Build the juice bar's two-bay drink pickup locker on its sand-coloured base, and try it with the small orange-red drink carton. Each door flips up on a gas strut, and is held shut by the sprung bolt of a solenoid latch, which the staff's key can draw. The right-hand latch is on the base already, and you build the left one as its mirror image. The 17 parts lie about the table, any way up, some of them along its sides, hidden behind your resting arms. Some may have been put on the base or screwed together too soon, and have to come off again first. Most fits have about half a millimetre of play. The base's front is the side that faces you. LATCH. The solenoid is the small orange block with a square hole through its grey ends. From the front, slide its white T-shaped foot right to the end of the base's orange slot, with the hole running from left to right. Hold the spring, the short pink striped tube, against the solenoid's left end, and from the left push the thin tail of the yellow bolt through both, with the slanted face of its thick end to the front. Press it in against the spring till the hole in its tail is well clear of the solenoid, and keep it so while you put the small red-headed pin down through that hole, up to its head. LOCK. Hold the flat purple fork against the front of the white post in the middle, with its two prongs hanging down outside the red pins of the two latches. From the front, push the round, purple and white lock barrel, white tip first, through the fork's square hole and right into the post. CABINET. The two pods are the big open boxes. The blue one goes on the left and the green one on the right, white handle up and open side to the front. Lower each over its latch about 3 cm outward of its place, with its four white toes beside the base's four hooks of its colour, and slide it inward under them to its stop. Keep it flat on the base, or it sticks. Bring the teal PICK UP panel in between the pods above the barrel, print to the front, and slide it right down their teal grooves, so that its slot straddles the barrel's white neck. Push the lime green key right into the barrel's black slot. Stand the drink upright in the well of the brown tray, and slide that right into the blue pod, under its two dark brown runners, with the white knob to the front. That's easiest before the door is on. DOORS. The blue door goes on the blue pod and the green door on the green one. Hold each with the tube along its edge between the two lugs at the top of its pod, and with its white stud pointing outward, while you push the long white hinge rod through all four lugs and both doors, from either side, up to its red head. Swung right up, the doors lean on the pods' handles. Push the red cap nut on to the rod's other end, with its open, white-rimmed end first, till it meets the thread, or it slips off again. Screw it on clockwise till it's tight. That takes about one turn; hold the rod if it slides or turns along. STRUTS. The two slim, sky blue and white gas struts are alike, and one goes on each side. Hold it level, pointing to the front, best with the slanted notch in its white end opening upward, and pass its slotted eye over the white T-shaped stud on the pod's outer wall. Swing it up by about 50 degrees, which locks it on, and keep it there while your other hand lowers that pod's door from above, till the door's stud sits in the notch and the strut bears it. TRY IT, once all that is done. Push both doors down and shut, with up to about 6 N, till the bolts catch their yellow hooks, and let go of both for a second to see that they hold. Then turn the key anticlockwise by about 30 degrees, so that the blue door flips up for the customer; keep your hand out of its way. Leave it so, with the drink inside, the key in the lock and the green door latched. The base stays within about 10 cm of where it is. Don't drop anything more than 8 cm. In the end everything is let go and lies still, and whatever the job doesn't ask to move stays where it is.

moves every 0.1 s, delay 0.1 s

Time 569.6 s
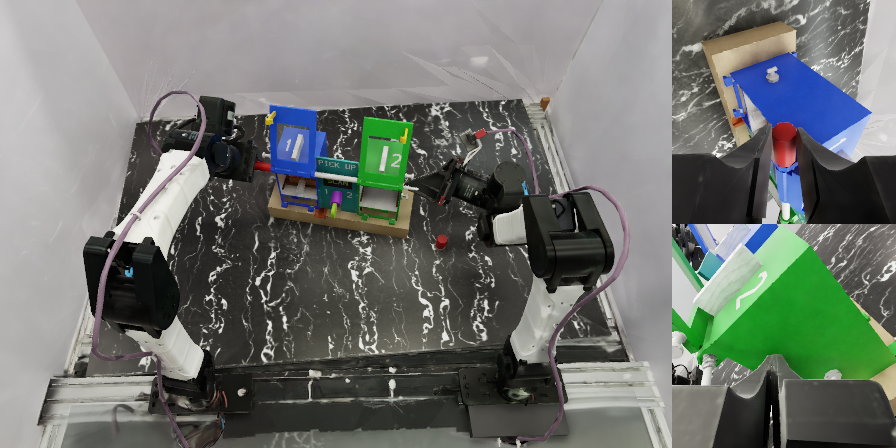C559 R535702396412497547534567567000 L454696402503583556517445582018

R515506489493501500500
R511506486493500500500
R509504484494499500500
R508503484494499500500
R508503485494500500500
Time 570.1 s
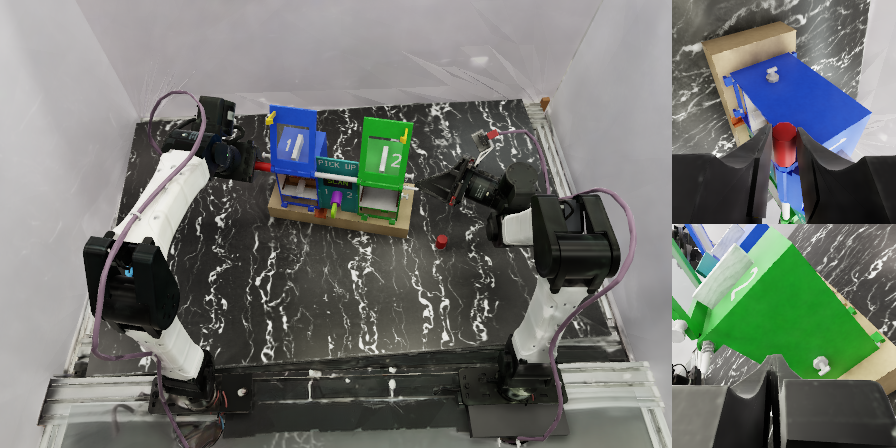C559 R540702395413497549535567566000 L454696402503583556517445582018

R508503486494500501500
R505505487493500501500
R503506488493500501500
R501505489494500501500 L502500500
R500505489494500501500
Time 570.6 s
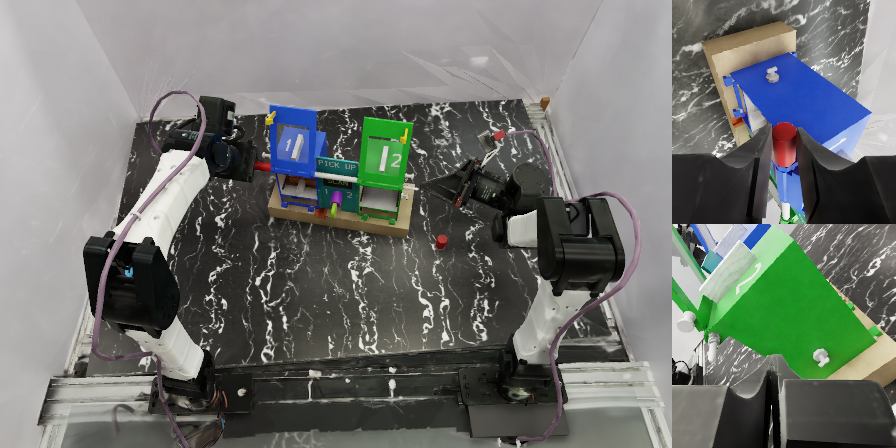C559 R543701394413498549535567566000 L454696402503583556517445582018

R500504490494500501500
R500504490494500501500
R500503492495500501500
R501503496496500500500
R501504499497500500500
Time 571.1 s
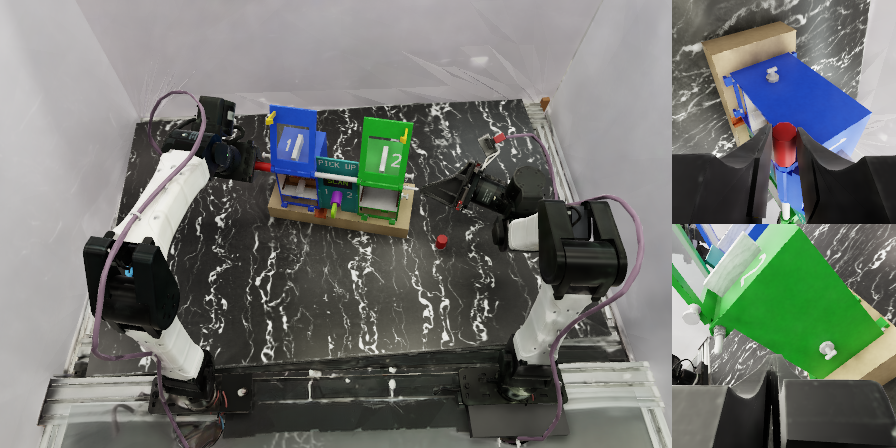C559 R543702392413499548534569564000 L454696402503583556517445582018

R500503500
L502500500
hold
L502500500
hold
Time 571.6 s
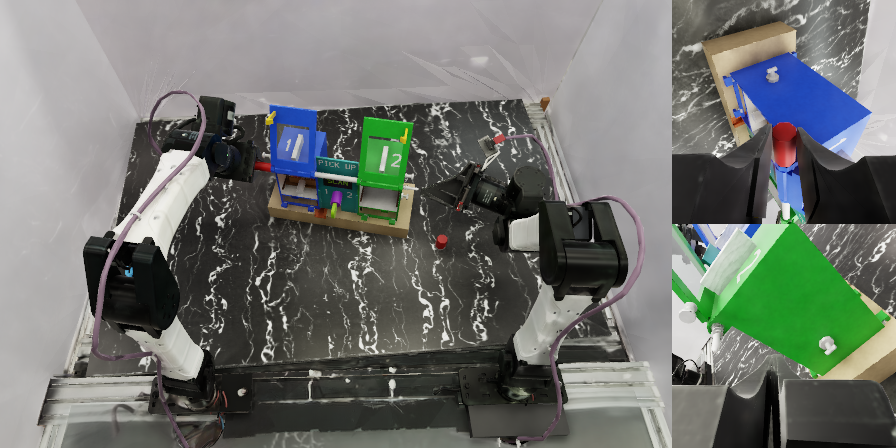C559 R543703392413500549534571562000 L454696402503583556517445582018

hold
R506508506494502502500
R512517512488503504500
R517525518481504506500 L502500500
R520532522477505507500
R520532524475505508500
R519529523476504508500
R517529522476504509500
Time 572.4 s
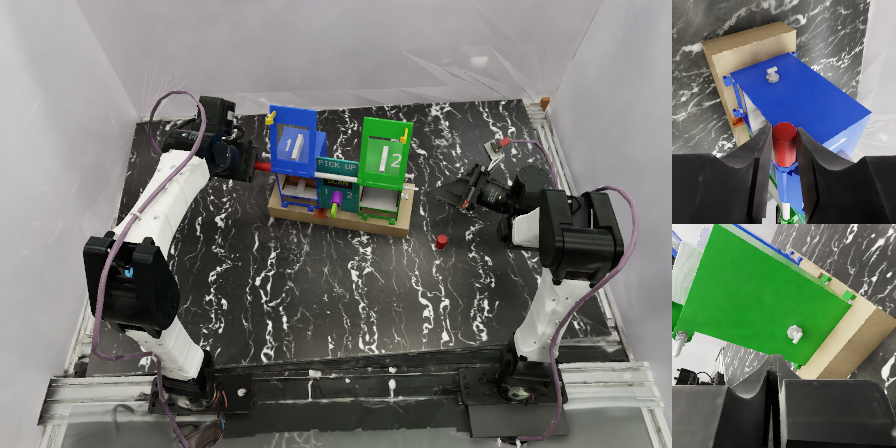C559 R549711397416506553533584543000 L454696402503583556517445582018

R515530521475504509500
R508529516475503509500
R504528514476502509500
R494524509478501509500
R486523506480500508500
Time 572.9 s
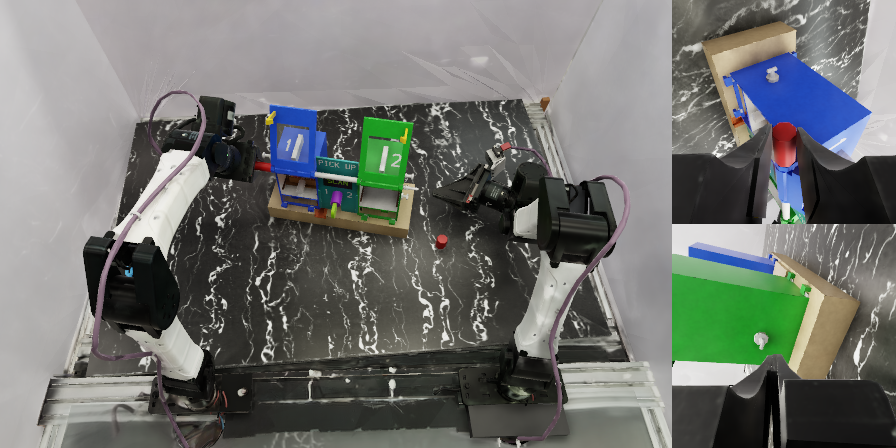C559 R553722403417514554525596514000 L454696402503583556517445582018

R477519501482499507500
R470514500485499507500
R466510498489498506500
R467509497491499505500
R471508496493499504500
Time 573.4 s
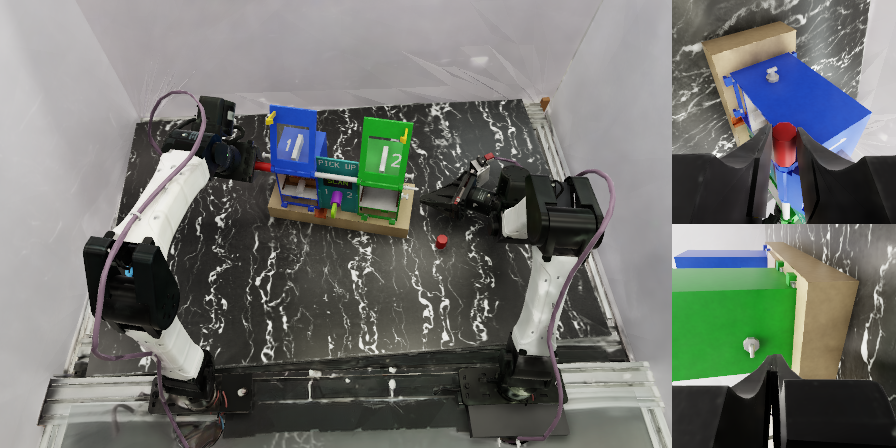C559 R545725401415517550519598498000 L454696402503583556517445582018

R472508494494500503500
R477508496496500502500
R480508499497501502500
R483506501499500501500
R484505501500499501500 L502499500
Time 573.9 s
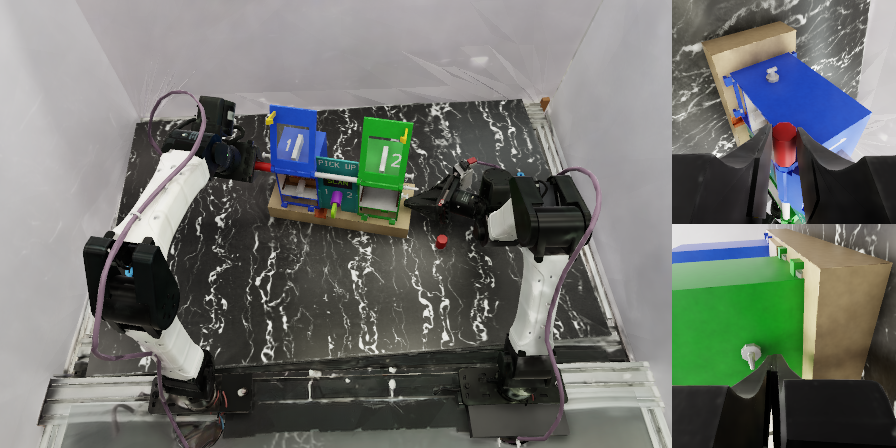C559 R536726399414517548516598492000 L454696402503583556517445582018

R483504499501497501500
R481503498502496501500
R485503499502497501500
R485503499502497501500
R494504500501499500500
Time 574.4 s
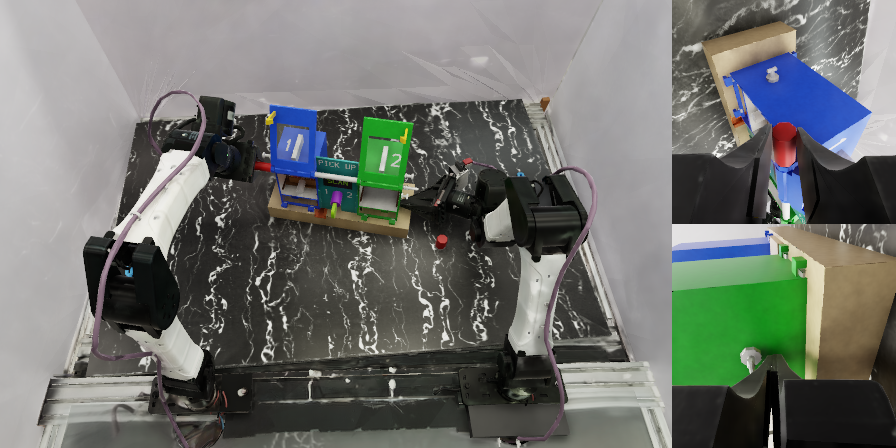C559 R535726399413517547515599492000 L454696402503583556517445582018

R503506501501500500500
R510506500501501500500
R516506499500502500500
R516506498
R516504495
R512501493
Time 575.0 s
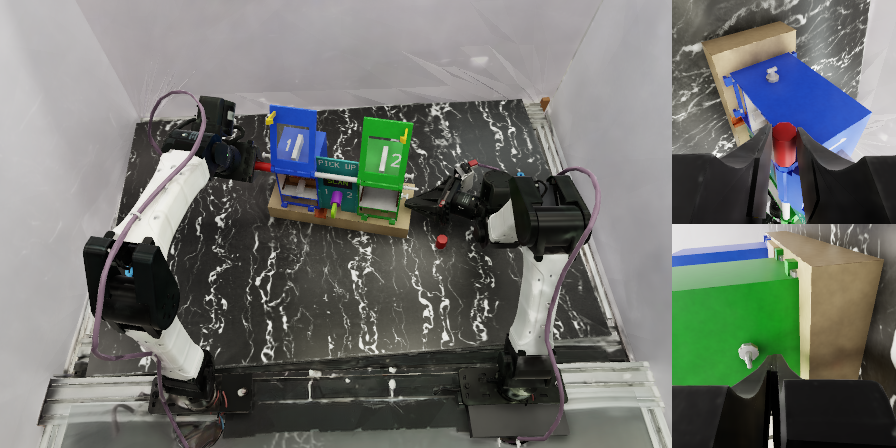C559 R539726400415517549514598490000 L454696402503583556517445582018

R509500491
R508498491502498499500
R507495493503498499500
R507494493503498499500
R507493494504498499500
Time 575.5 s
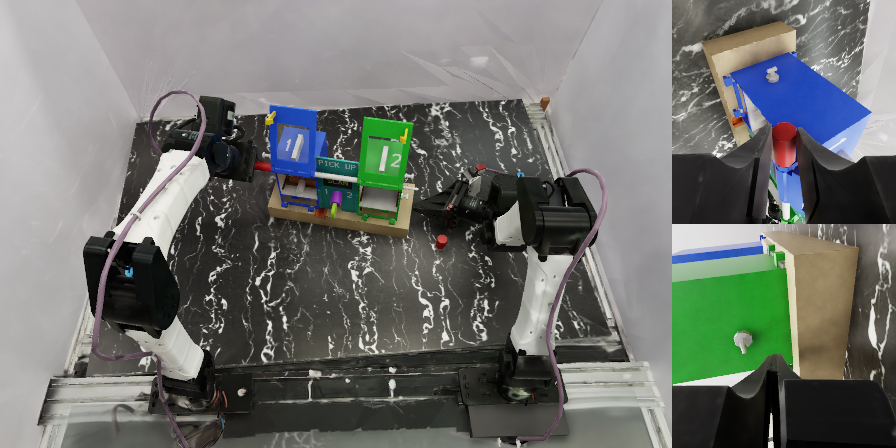C559 R542727397415518549514598489000 L454696402503583556517445582018

R505495495503498499500
R503496495503498499500
R500497497503498499500
R500497497502498499500
R500497497503498500500
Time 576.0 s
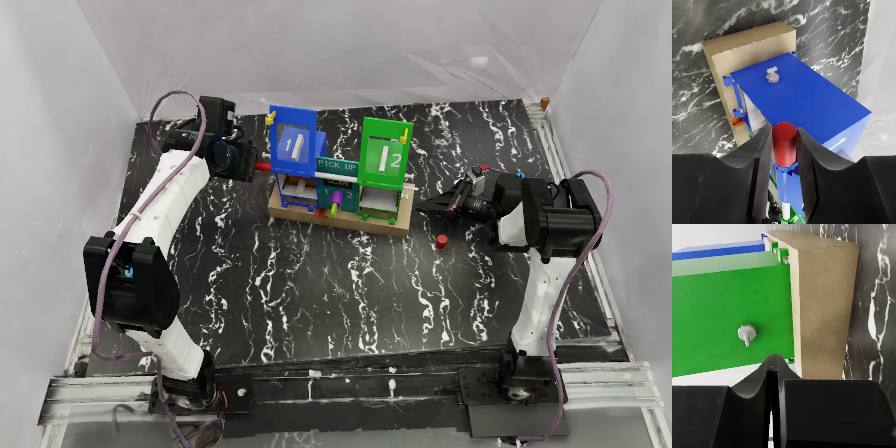C559 R544727397415518549515598489000 L454696402503583556517445582018

R500497497503498500500
R500497498503498500500
R500496499503499500500
R500496501
R500497501
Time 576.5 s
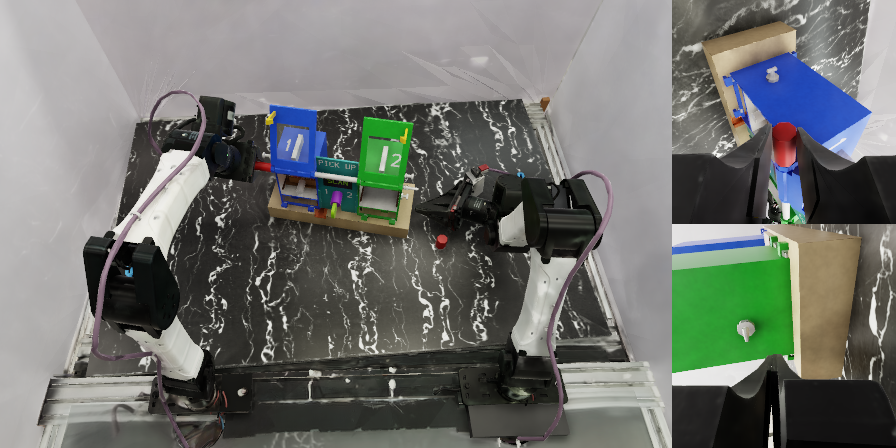C559 R543726396414518548515598490000 L454696402503583556517445582018

R500498501
hold
hold
hold
hold
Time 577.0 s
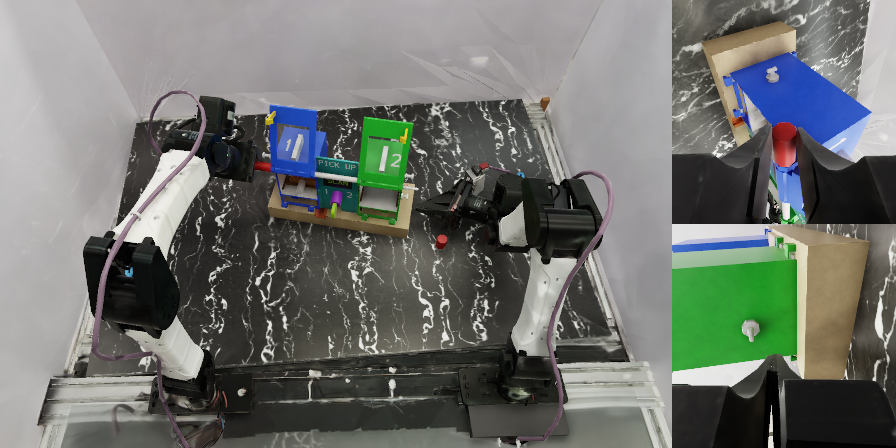C559 R543725396414517548515599493000 L454696402503583556517445582018

hold
R498491500504499498500
R495481499509499496500
R493471499515498494500
R491466498518498493500
R491469499519499493500
R489474498518499492500
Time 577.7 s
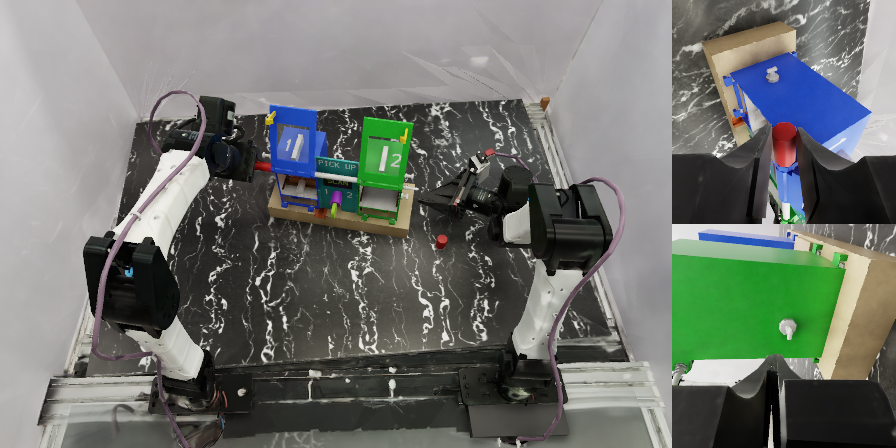C559 R543713396414511550520597513000 L454696402503583556517445582018

R487479498519499492500
R487481500520499491500
R488487500520499491500
R489492502520500492500
R489497502519500492500
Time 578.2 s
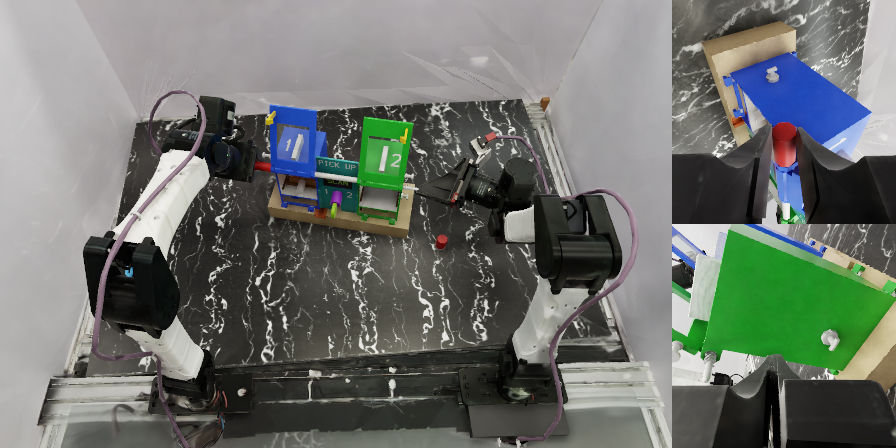C559 R540705395413506549527589537000 L454696402503583556517445582018

R490499502519500493500
R490499502518500493500
R491499503518500494500
R491500503516501494500
R491501503516501495500
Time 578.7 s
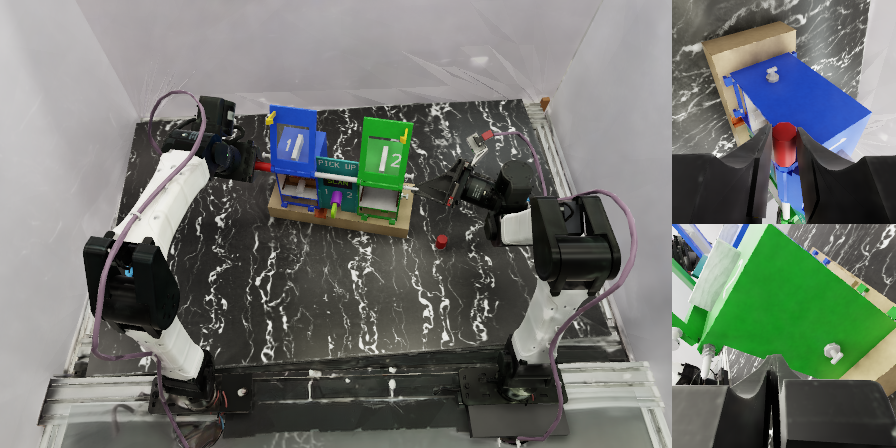C559 R538704394412502548531578554000 L454696402503583556517445582018

R489503504511501496500
R488503505507501498500
R486504505503501499500
R486505505
R485506504499500500500
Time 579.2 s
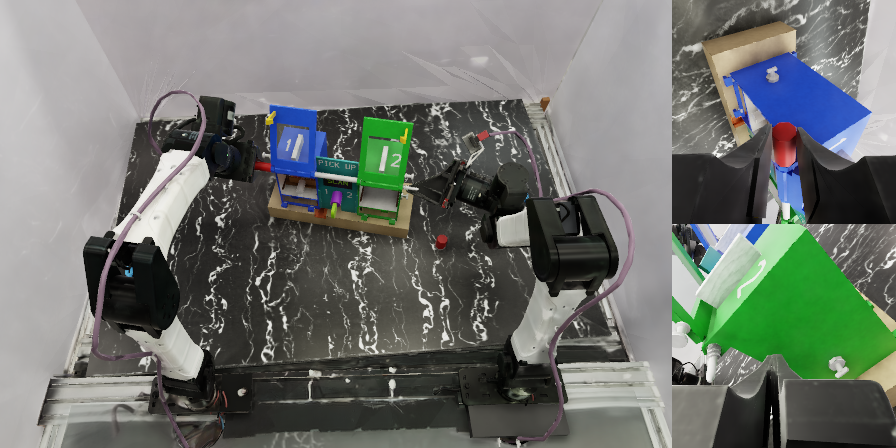C559 R535702393411499546532570564000 L454696402503583556517445582018

R485506503499499500500
R485505502499498500500
R484505502499498500500
R485505502
R485505502
R495505504499500500500
R504506506499502500500
R511506506499503500500
R517506506498504499500
R518506505498504499500
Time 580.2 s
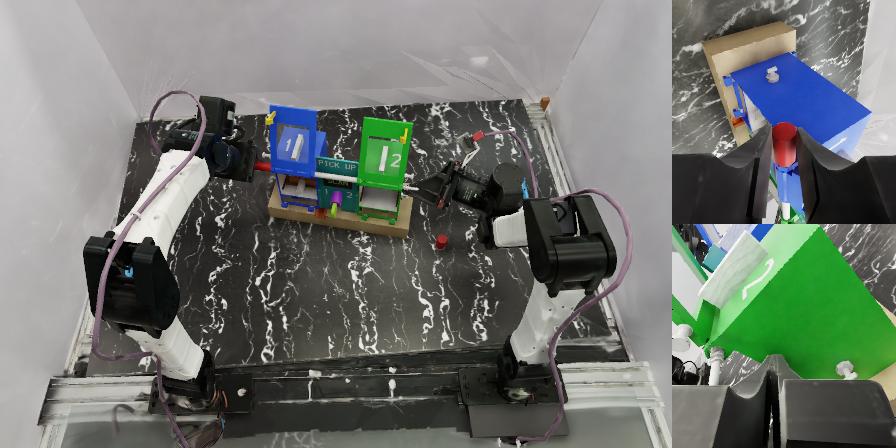C559 R534702393411499546532570564000 L454696402503583556517445582018

R516505501498503500500
R511504497
R508502495
R508499495
R508497496
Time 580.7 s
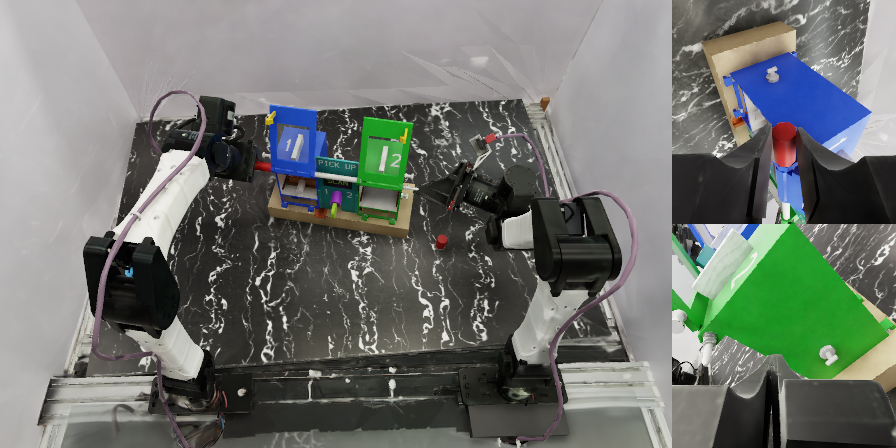C559 R540704393412500548534570563000 L454696402503583556517445582018

R508497496
R507498497
R505499498
R502500499
hold
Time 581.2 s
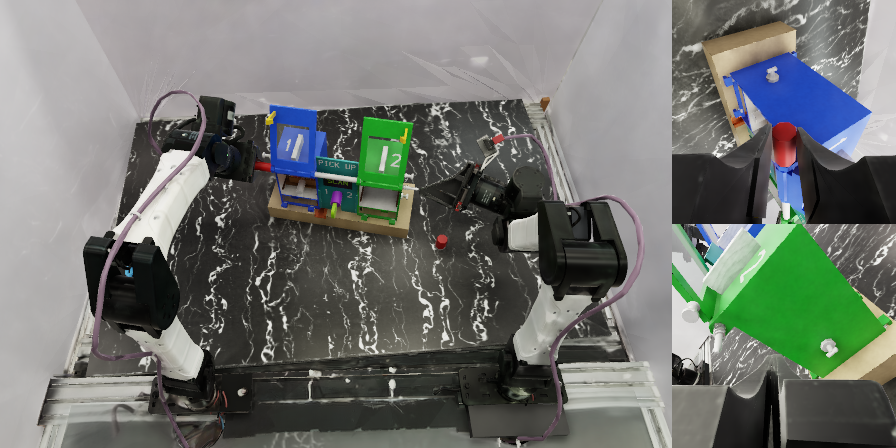C559 R542702391412499548534569564000 L454696402503583556517445582018

hold
hold
hold
hold
hold
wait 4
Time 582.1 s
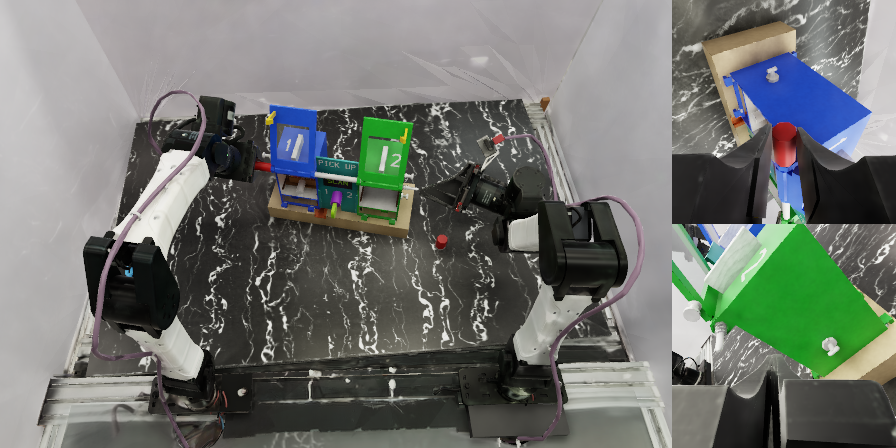C559 R542702391412499548534570563000 L454696402503583556517445582018

hold
R501503499498502497500
R501505498497503495500
R502507497497505493500
R502509497497505491500
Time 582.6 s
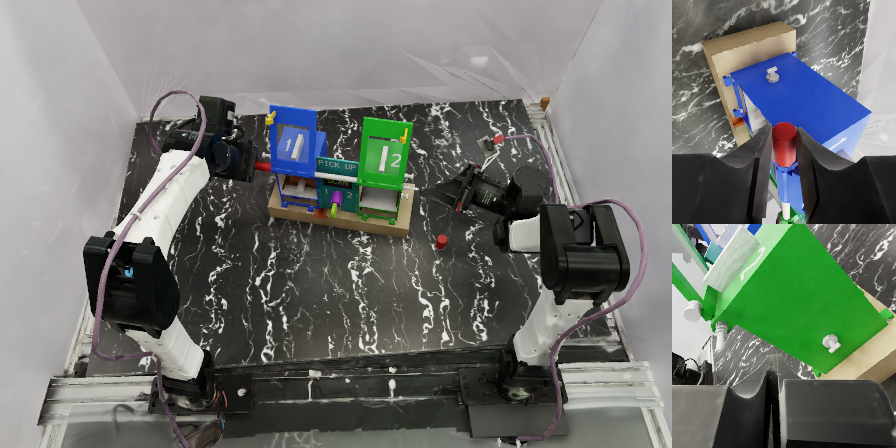C559 R543702391413501549535571561000 L454696402503583556517445582018

R502514497496506490500
R503516497495506490500
R503517496495506490540
R503518496495505490540
R502518495495505489536
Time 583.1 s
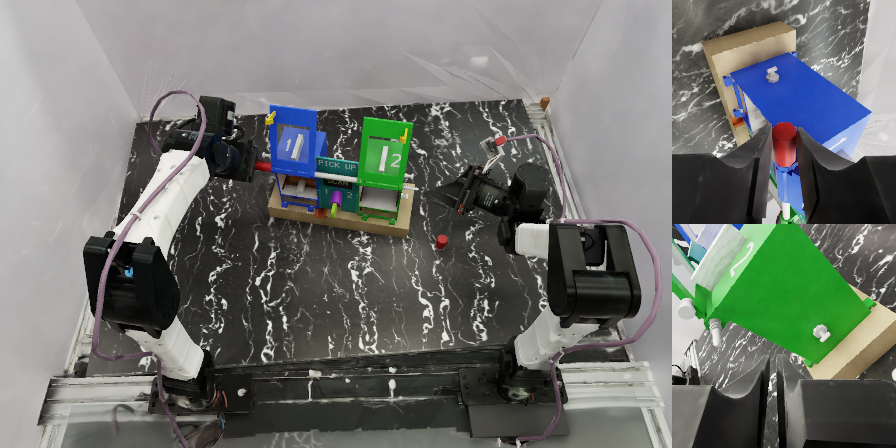C559 R545703390418510556547569556022 L454696402503583556517445582018

R501517494495505489505
R501517493495505488500
R501518492495505487500
R502520492494506486500
R503522491493507484500
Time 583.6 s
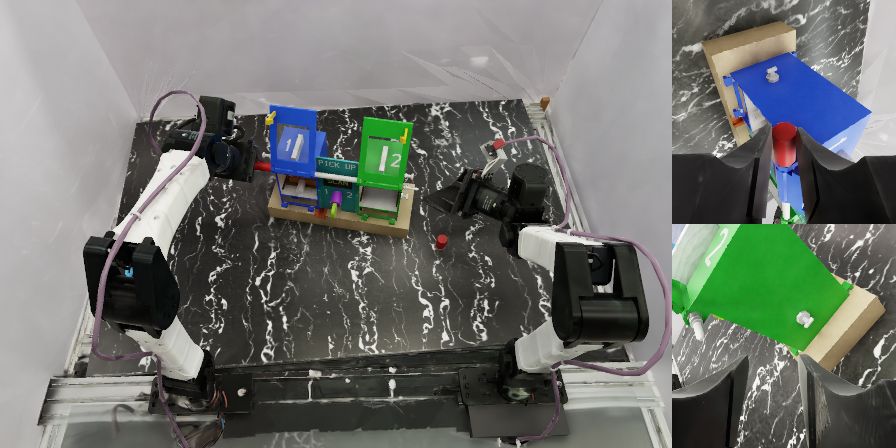C559 R547706389425522562559565548042 L454696402503583556517445582018

R504523489492508482500
R506524488492509481500
R508526487491511479500
R510528487490512478500
R511529486489513476500
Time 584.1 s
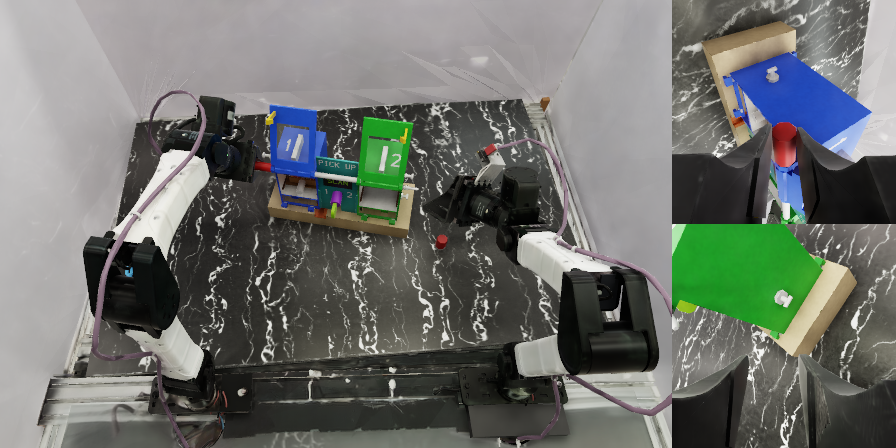C559 R548710385439539568575555536042 L454696402503583556517445582018

R512530486489513476500
R514528487489514475500
R515526488490514475500
R516523489490515475500
R516518491492514476500
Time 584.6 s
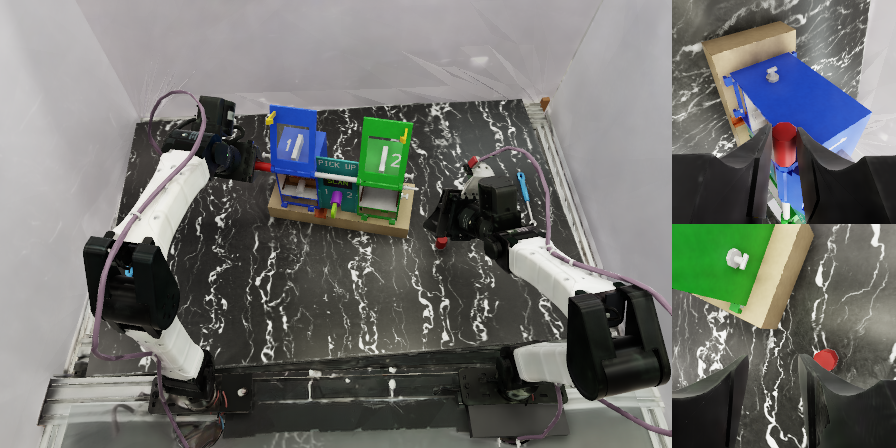C559 R551720379465563569593534516042 L454696402503583556517445582018

R514509496495511482500
R512504499496511484500
R510502501497510486500
R507501501497510487500
R505502502497507490500
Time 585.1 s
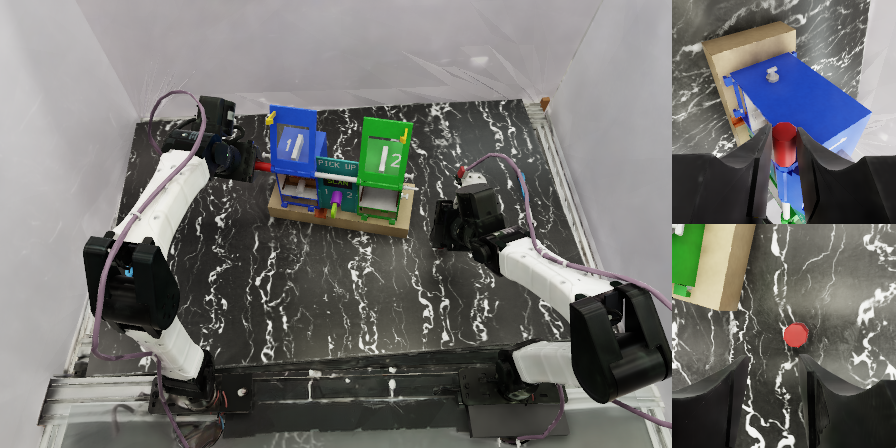C559 R555724375486572568599515504042 L454696402503583556517445582018

R505504501497507490500
R505504501497507490500
R503504500496507489500
R503503501497507490500
R502501503498506492500
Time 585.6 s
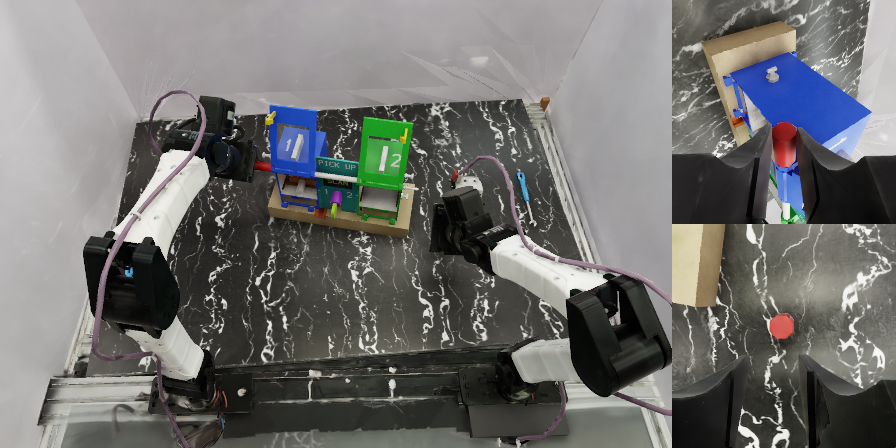C559 R556727374499576565600504496042 L454696402503583556517445582018

R502499503499504495500
R500497505499503497500
R499496506
R498496506
R497497506
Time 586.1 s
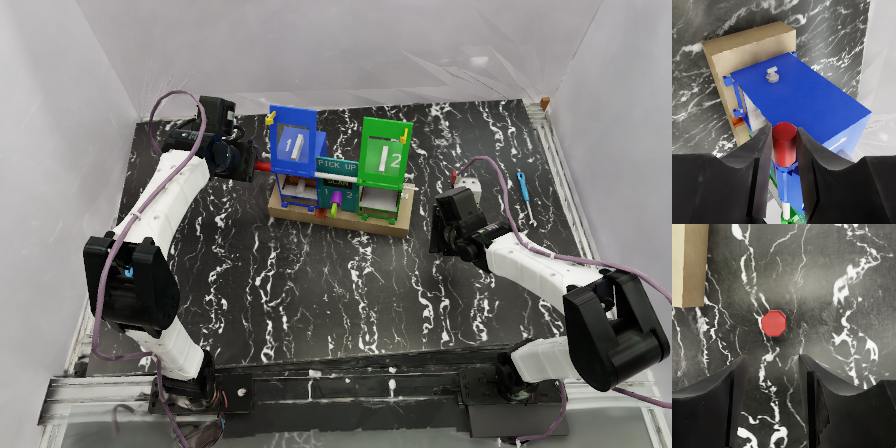C559 R558727373504577564600501493042 L454696402503583556517445582018

R498498504
R498499502
hold
hold
hold
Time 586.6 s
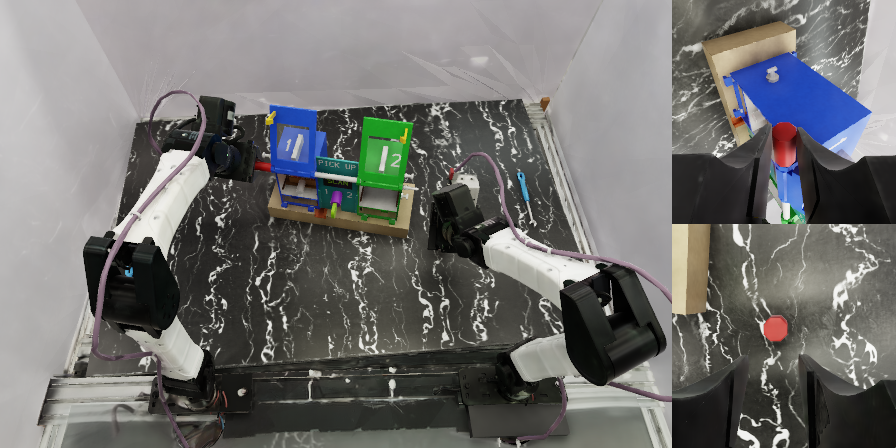C559 R557727374505577564600500492042 L454696402503583556517445582018

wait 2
R500508505
R500514509501499500500
R500518512
R501515512503499501500
R501512510503499501500
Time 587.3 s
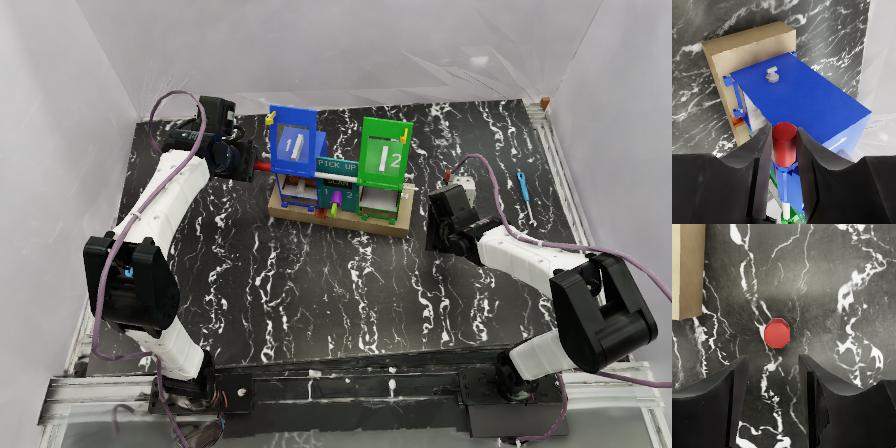C559 R556730376506578563600499492042 L454696402503583556518445582018

R502512508503498501500
R504514505
R505516503
R505513501
R504513502
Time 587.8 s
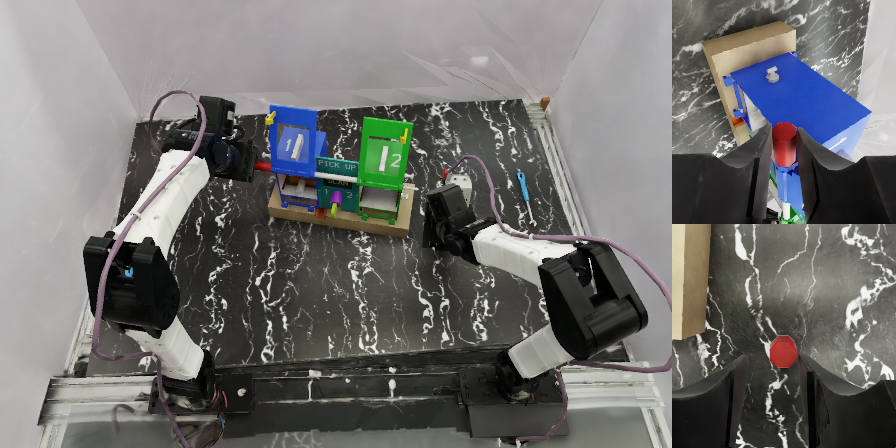C559 R556733379505576565600500492042 L454696402503583556518445582018

R505513502
R505513501
R505511499
R504509497
R504508496
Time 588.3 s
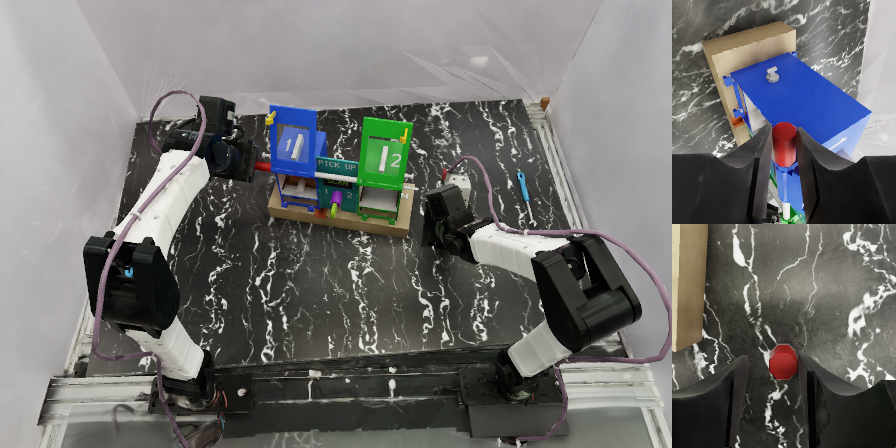C559 R556735381505575565600500492042 L454696402503583556518445582018

R504508495
R504507496
R501503499
R499500501501499501467
R499499501500500500467
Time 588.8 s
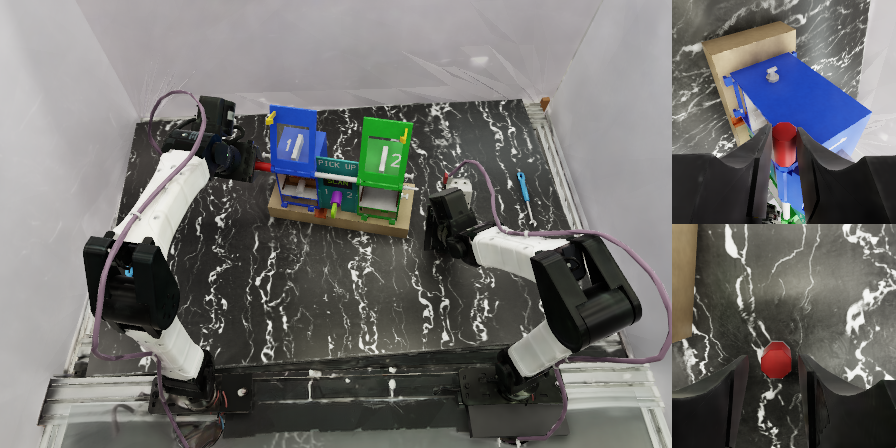C559 R557737380504576565600500494034 L454696402503583556518445582018

R500500500500500500476
R501500499500501500488
R501500499500501500488
R501500499500501500488
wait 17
R500485499 L502500500500500499490
R500471499500500501490
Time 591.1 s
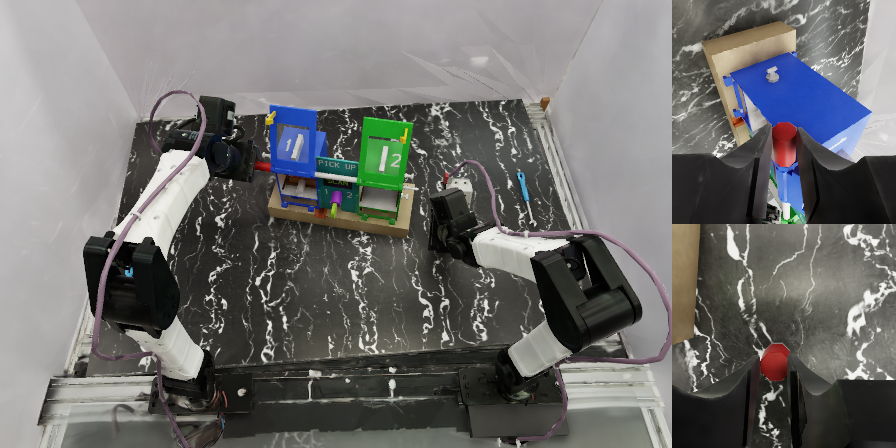C559 R557737380504576565600500493023 L454696402503583556518445582018

R498464501501500509490
R495459507504500517490
R493464510505500524490
R489470508504499528490
R484473507504497530490
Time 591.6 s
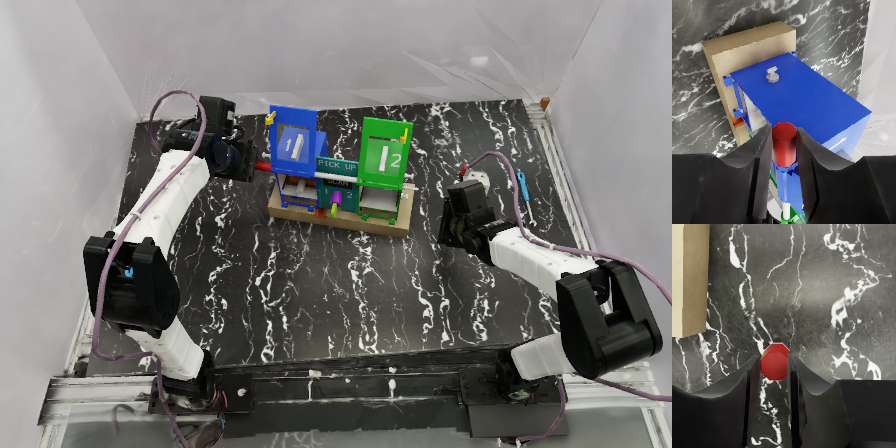C559 R560726379496574567598515489023 L454696402503583556518445582018

R482475505504496530490
R482475504505496531490
R482475505506496531490
R482472507508496531490
R481470508509495531490
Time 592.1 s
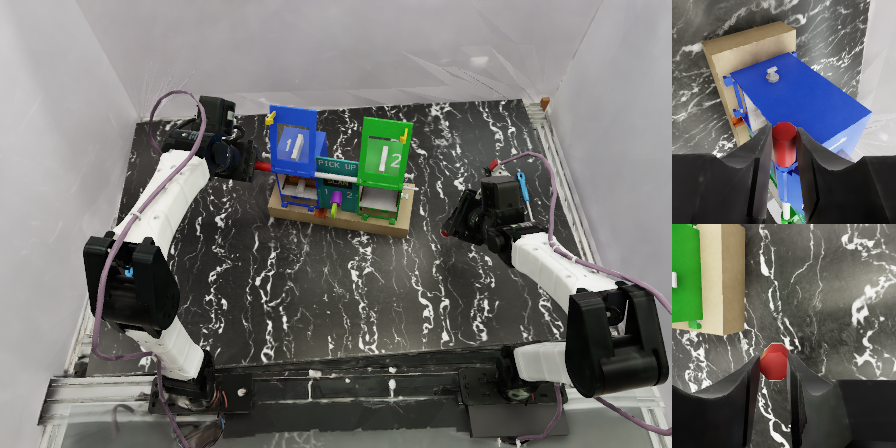C559 R559721380478569569590542486023 L454696402503583556518445582018

R481467508510495531490
R482465508510495532490
R483464508510495532490
R483463508511495531490
R483462508511495531490
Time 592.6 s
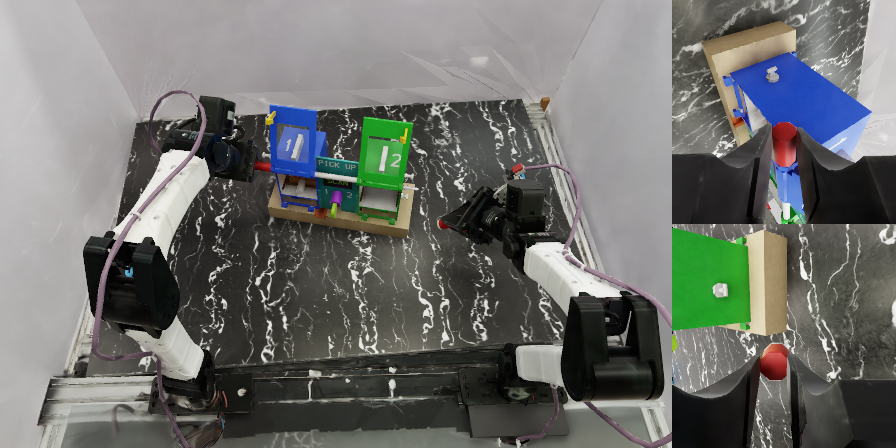C559 R558715381459554573568572485023 L454696402503583556518445582018

R484461507512495531490
R486460507512495531490
R487461506512496530490
R488462505511495530490
R488462505511495529490
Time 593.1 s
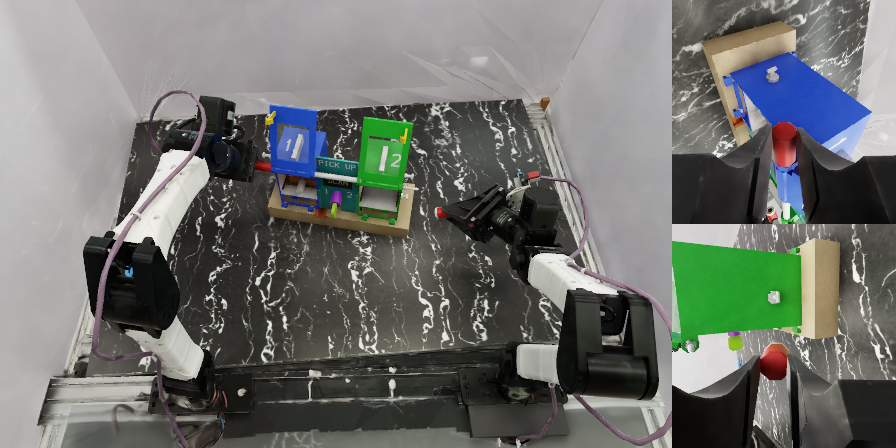C559 R556708382448535578542590488023 L454696402503583556518445582018

R490462504512495527490
R491463503512496525490
R491463502512496523490
R492465501512496521490
R493469501511495515490
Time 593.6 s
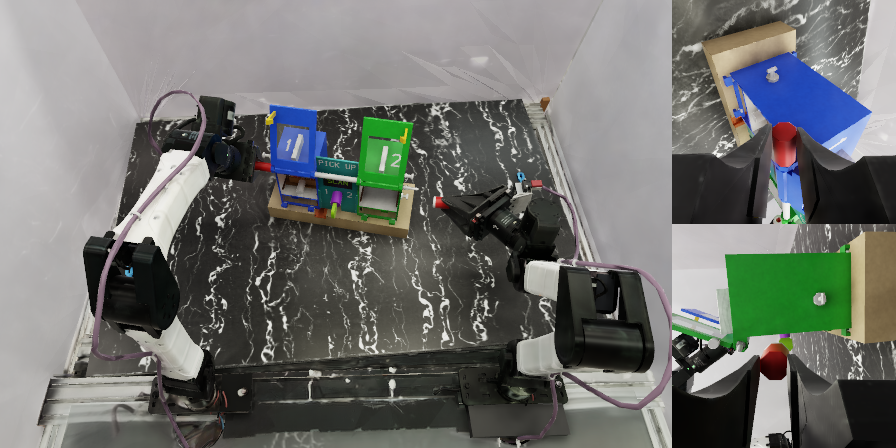C559 R554701384442513580510599492023 L454696402503583556518445582018

R490475500510495510490
R488479499509495505490
R486484499508495503490
R485489499506495502490
R484492500505496502490
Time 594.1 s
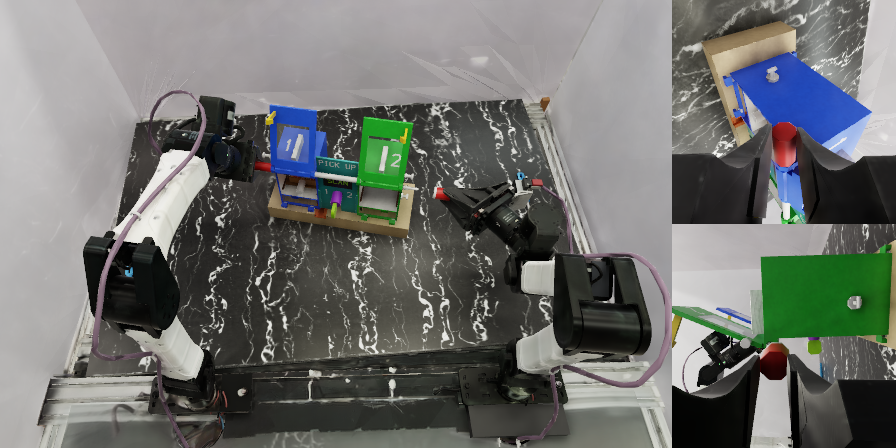C559 R552696384441503580501600497023 L454696402503583556518445582018

R488493501504497501490
R491493501504497501490
R494494500504497500490
R494494500504497500490
R494495500504497500490
